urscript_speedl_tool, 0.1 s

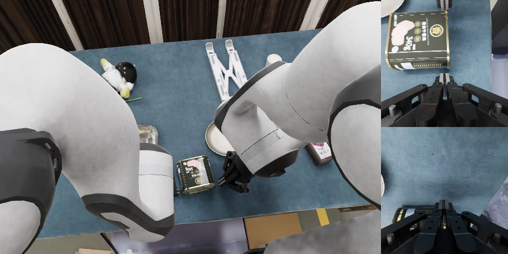R 92 787 259, -45 88 -12, 22 -2 -98, 1. L -55 796 231, 44 89 14, 20 5 -98, 1. Camera 824, -1 87 49, 100 1 0

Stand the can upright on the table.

speedl(in_tool([0.002, 0.000, 0.006, 0.00, 0.00, 0.00]), a=5) # right
rq_move(255) # right
speedl(in_tool([0.000, 0.000, 0.000, 0.00, 0.00, 0.00]), a=5) # left
rq_move(254) # left
